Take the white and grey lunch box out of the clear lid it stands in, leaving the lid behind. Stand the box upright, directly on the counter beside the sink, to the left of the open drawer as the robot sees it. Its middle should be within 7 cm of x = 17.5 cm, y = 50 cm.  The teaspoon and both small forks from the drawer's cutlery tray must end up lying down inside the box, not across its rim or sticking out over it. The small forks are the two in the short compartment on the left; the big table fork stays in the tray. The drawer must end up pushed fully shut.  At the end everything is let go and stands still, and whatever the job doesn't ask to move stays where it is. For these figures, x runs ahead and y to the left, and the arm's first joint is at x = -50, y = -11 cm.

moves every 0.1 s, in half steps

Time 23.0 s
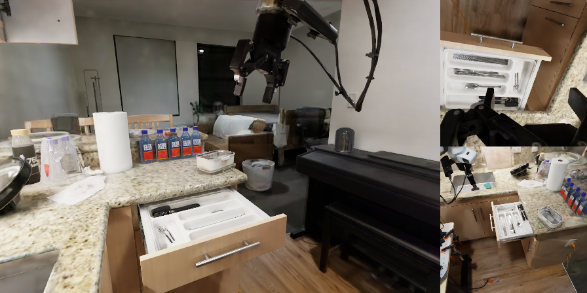C513 R517507368474596501423480439084e614442276

R493508521502500500460
R487516540504498501460
R473532580510498500460
R465544615514496501470
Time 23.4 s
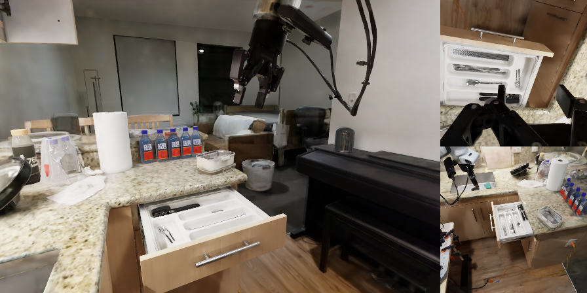C513 R515509373473596504423481439056e611441280

R458554646518494500480
R453562666519494498490
R449564677519492498500
R444564680521492499500
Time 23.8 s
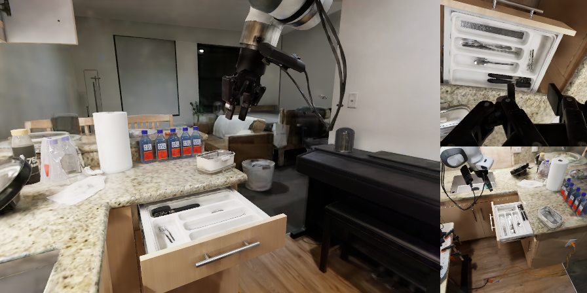C513 R508518394472595512424486437040e601440293

R441562681521492499500
R441562681521492499500
R442560680521492499500
R441560681521492499500
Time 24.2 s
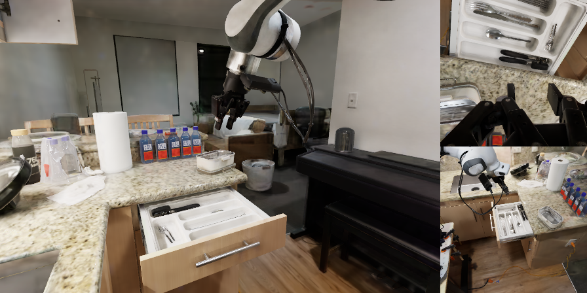C513 R501527415471594520425491434040e591442308

R443562682523492499500
R441562683523492499500
R441564683523492499500
R441564685523492499500
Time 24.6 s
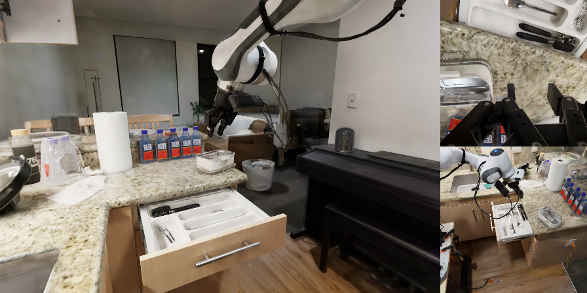C513 R493538442470591530427498432040e578453327

R439566685523492499500
R437570684523492499500
R434580678525492500500
R431592673524492502500
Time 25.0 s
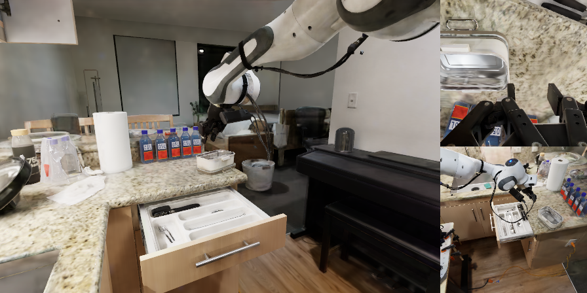C513 R485548464469587538429505430040e569468343

R434596653524492502500
R438594635522492501500
R448574607520494501500
R458554583516494500500
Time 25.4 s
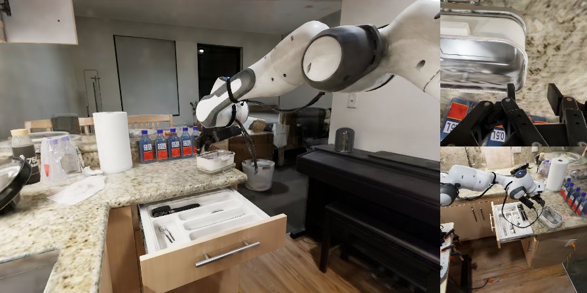C513 R477563480467584543430509429040e562488354

R472526557515496499500
R485506540511496498500
R492494527509496498500
R496490518507498497500
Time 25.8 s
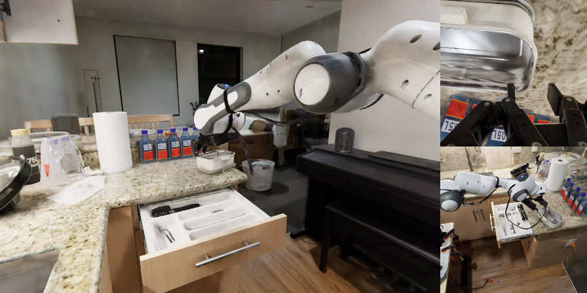C513 R474565485466582546430511429040e560497357

R499494512505498497500
R502498509503498495500
R503502507
R501506502
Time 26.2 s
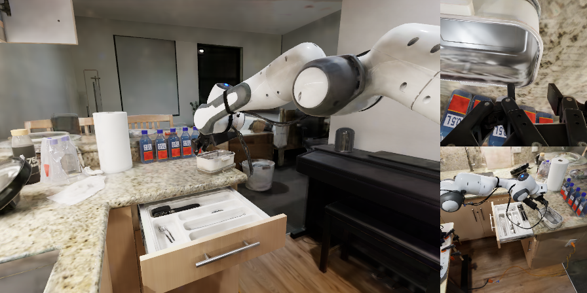C513 R474564486466581548431513429040e560498358

R500506500
hold
hold
hold
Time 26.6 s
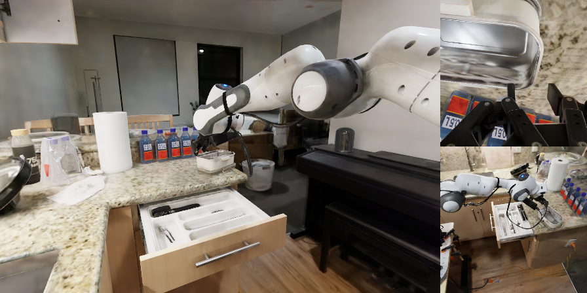C513 R474565486467582547431513429040e560499358

hold
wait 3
R503514495
R504528491496498499500
R507542487
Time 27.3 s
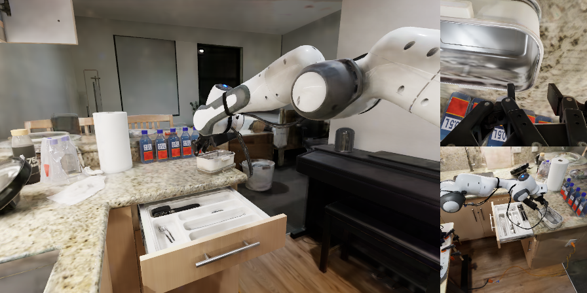C513 R475567486468582547431514429040e559500358

R508550483494498499500
R506544485
R505536487496498499500
R502526490
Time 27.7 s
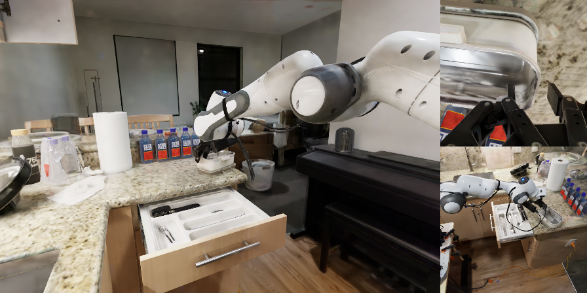C513 R476573484469584544432513428040e559501358

R502520492
R500514492
R500510492
R499506494499500504460
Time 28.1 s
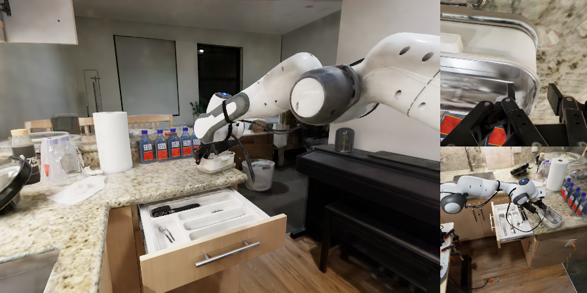C513 R476575484470585544432513428039e559502358

R499504494499500504460
R499502496499500504463
R499502496499500504473
R499502496499500504483
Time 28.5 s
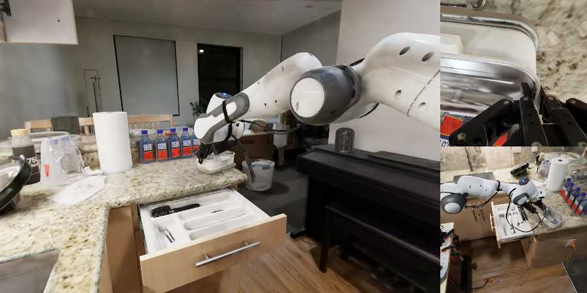C513 R476576484470585544432513428006e559502358

R499502496499500504493
R499498498501500504495
R498494500
R500496498
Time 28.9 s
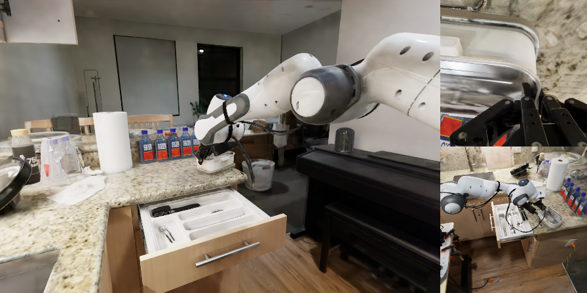C513 R476576484469584544432512428005e559502358

R501496496
R501496496
R501496496
R501496496
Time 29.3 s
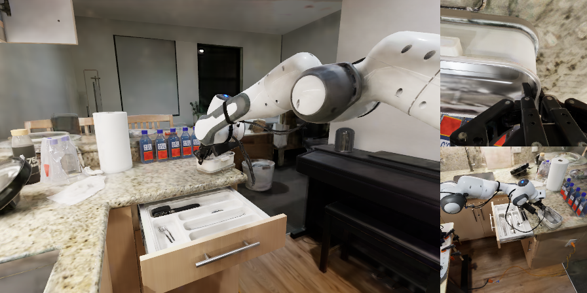C513 R476576483468584544432512428005e560501358

R500486500
R499478504
R496456507503500503496
R493436511505500503496
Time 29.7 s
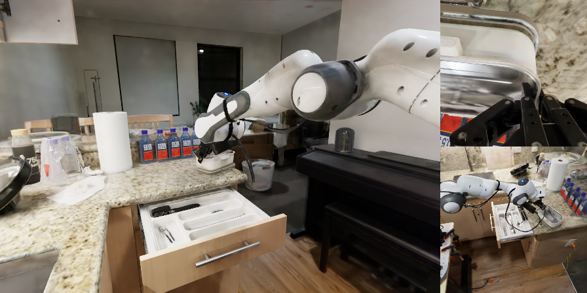C513 R475573484467583545432512428005e560499358

R481424492507490504496
R468418470509480504496
R450444425506462501496
R437472389504448499496
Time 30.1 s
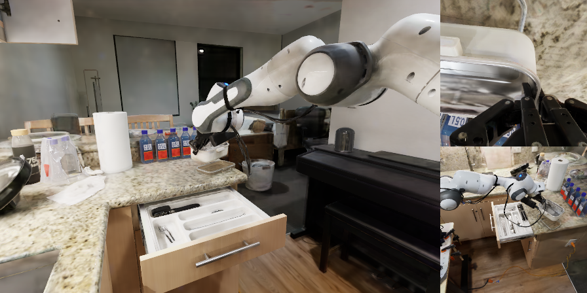C513 R469563478460581543441513420005e561493356

R433496363502440499496
R435506354503436497496
R440510353503434497496
R443506357503434497496
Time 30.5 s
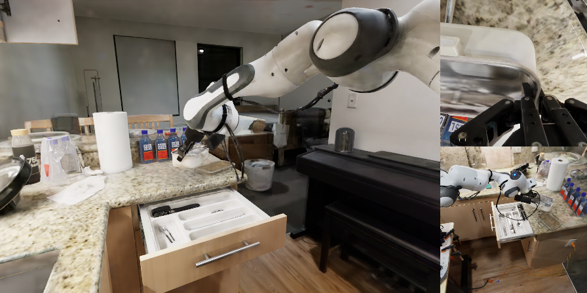C513 R455564455448581527472514405005e564484354

R446504362503436497496
R446504368503436497496
R446506368503436497496
R445508372501436496496
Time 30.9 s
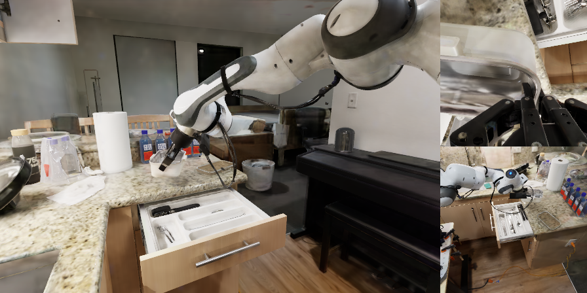C513 R443566431442581509507516401005e567481353

R445506376501436496496
R444506380501436496496
R440508386503436497496
R437512391503436497496
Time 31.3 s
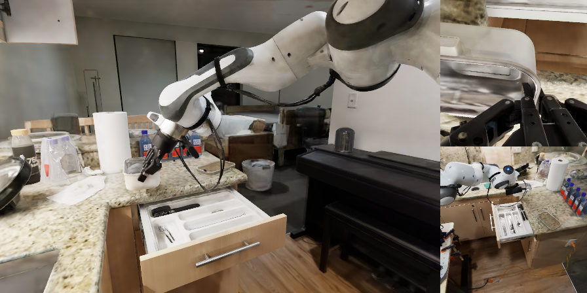C513 R433566405444582488542515411005e565480352

R431518398503438497496
R424520402502438499496
R417520407502440500496
R414520410502440500496
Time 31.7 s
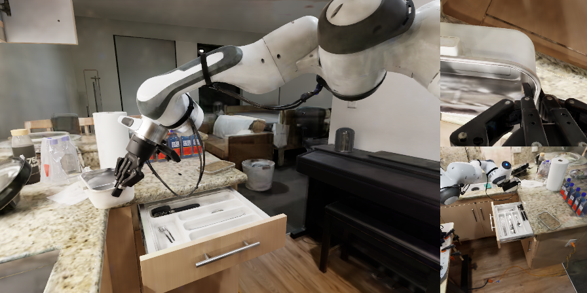C513 R424567381453583470571515431005e559485350

R420522428502446500496
R427522444502454499496
R442522474502468499496
R455522498502478500496
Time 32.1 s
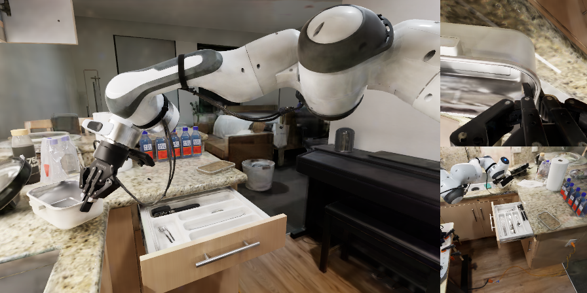C513 R414568364463583459587516453005e549493346

R474520525502490500496
R486520544
R496518552
R498516551501506496496
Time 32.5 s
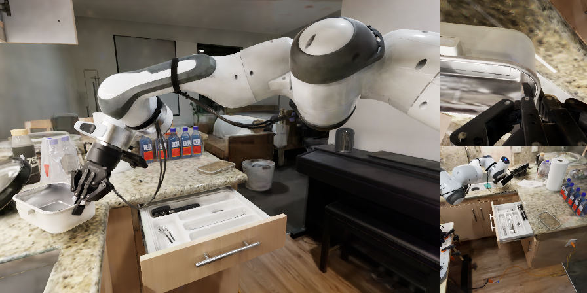C513 R412568362464583457589517458005e546497345

R499516547501506496496
R498516543501506496496
R494510544502508499496
R490498543502508500496
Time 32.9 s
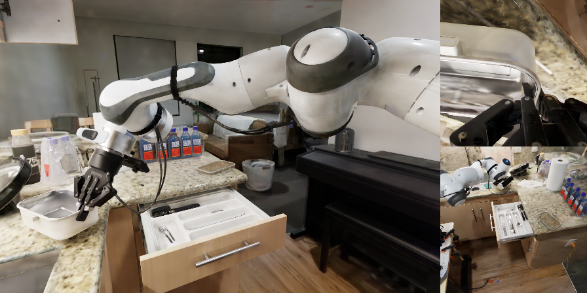C513 R413573363467583456590514458005e545500345

R488482542503508503496
R489470539503508503496
R491468529503506503496
R496478516
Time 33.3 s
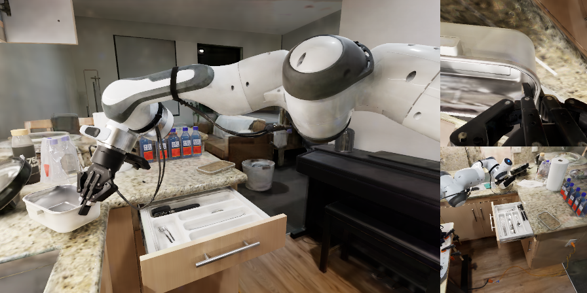C513 R411571368464583458588516456005e544503345

R501490504
hold
R505504497
R505502497
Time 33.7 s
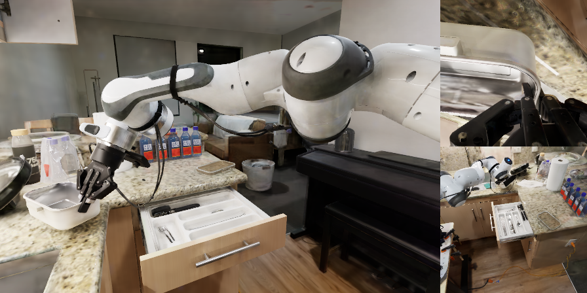C513 R411570368464583458588516455005e543503344

R504502499
R504500499
R504500499
R504500499
R504500499
R504498499
R504498499
R502496500
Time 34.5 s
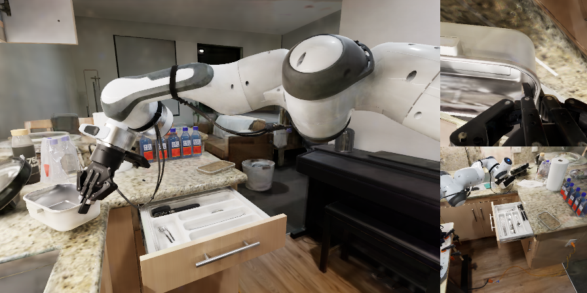C513 R411571368465584458588515456005e543502344

hold
hold
hold
hold
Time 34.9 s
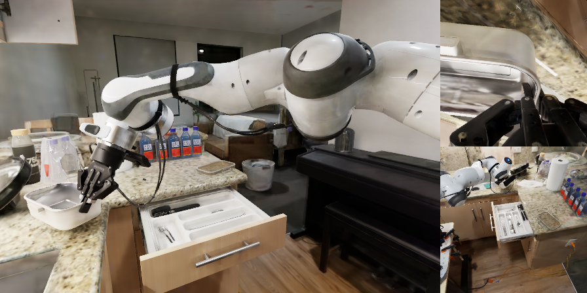C513 R412570368465584458588515456005e544502344

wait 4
R499508498
R500518498500502500496
R503526497499502498496
R506530499
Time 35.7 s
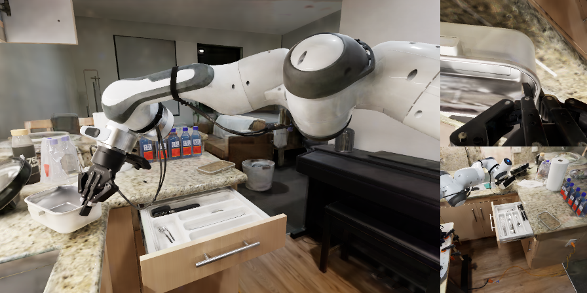C513 R412572367465584458588514456005e544502345

R506530501
R504532501499500498496
R502528500
R500526500
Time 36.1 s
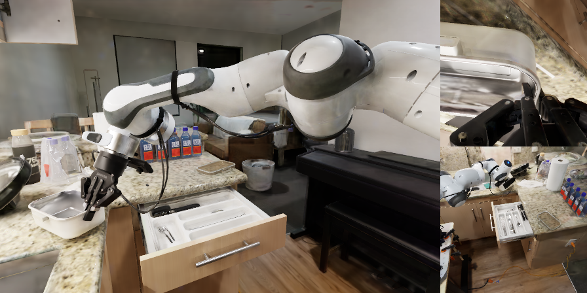C513 R414576367467585458589513455005e544502345

R498522500
R496518499498500500496
R494516501498502501527
R491514502498502501527
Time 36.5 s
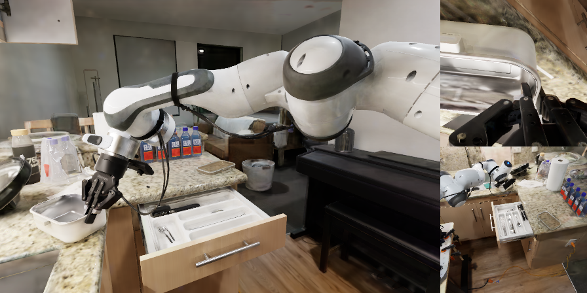C513 R414577367468585458589512456012e544502345

R491512502498502501524
R494514501498500501514
R494512501498500501505
R494512501
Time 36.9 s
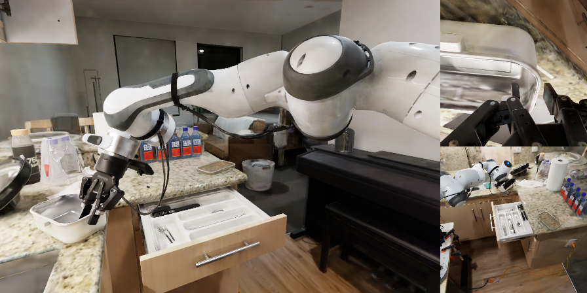C513 R414577367468585458589512455031e544502345

R491504502
R487492503499500504500
R483466504501500506500
R479442503502500509500
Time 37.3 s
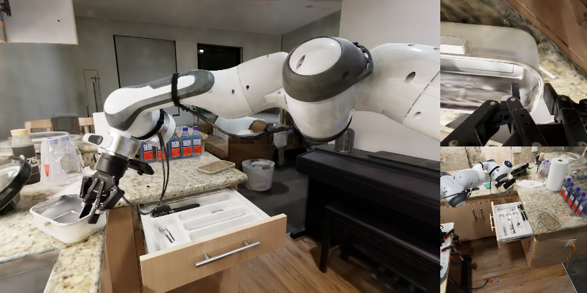C513 R414576368466584458588513455031e544502345

R495430513501518504500
R517426524503536497500
R550448534499556485500
R581472539498568475500
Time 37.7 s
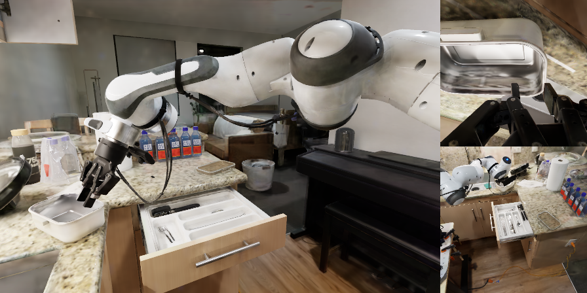C513 R412567373458584465578513438031e548495346

R604498540495574468500
R612512538496578464500
R613520534496580464500
R608520531496580464500
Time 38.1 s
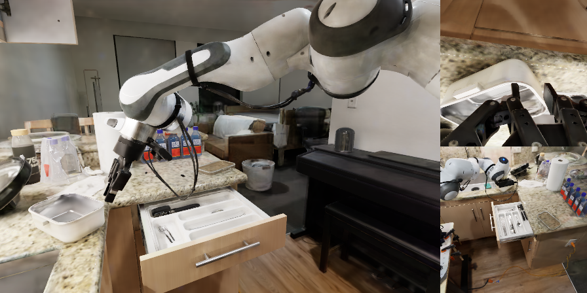C513 R422568380459588477553502415031e554484345

R600524527496580466500
R590528527496582466500
R580534525497582469500
R571540523497582469500
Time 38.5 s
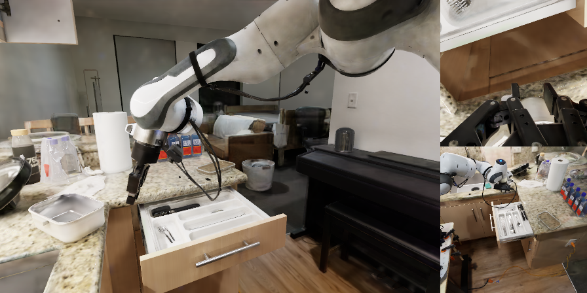C513 R436575388469594490507491401031e556476340

R565548521497580469500
R559554522497580469500
R556560523499578469500
R556562523497578467500
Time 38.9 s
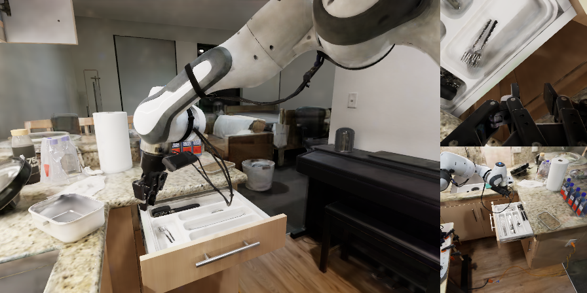C513 R445583394480598498463490407031e552476337

R554570523497576467500
R550576524496576466500
R542584524497564470500
R534592522498554473500
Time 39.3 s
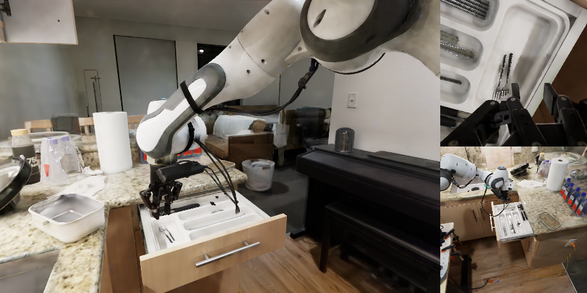C513 R454594398493600500430495429031e548480336

R525598518499534479500
R518602512499518485500
R511586505500508490500
R503570503501502494500
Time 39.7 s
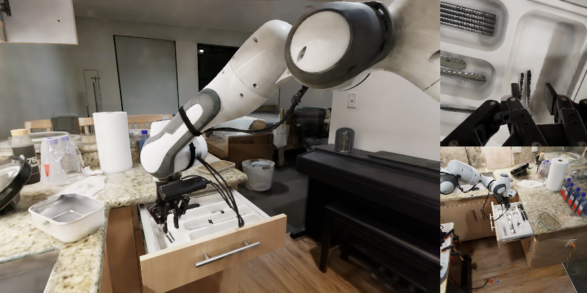C513 R458607400499600499422498438031e545487338

R496542501
R490522500
R488508497
R488504497
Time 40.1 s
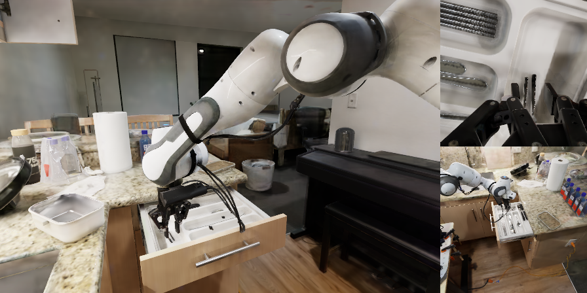C513 R458611401499600499421498438031e544489338

R491504496
R493506494
R493508494
R495506495
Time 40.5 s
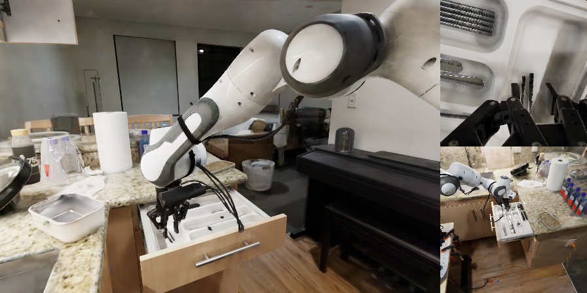C513 R457611400499600500422499438031e544490338

R499504498
hold
R504498501
R504498501
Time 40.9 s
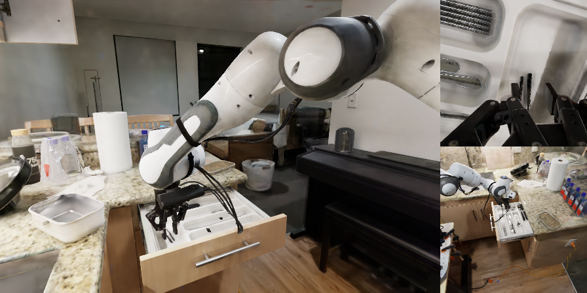C513 R457612400499600500422500437031e543491338

R504498501
R504498499
R504498499
hold
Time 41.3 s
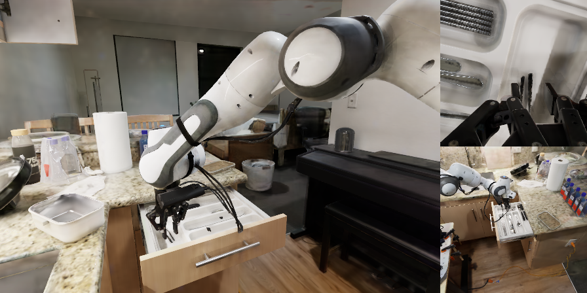C513 R457611400500600500422500437031e543491338

hold
R505508497
R507516496
R507522496
R505528495
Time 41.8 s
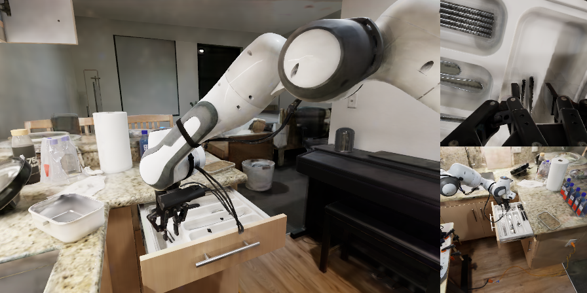C513 R458613400501600499422500437031e543491338

R503526497
R500524498
R498520500
R498518501
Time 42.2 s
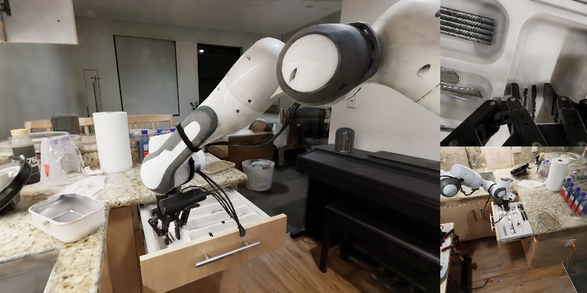C513 R459616399502600498422500437031e543492339

R498518501
R498522500
R498524500
R500526500
R500526500
R500526500
R500526500503500503469
R500526500503500503469
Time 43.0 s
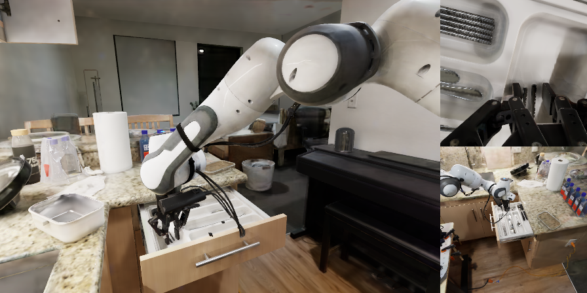C513 R458616399501600499422500437023e543492339

R500528500503500503473
R504528499501500502483
R508528500502500500489
R508528500502500500489
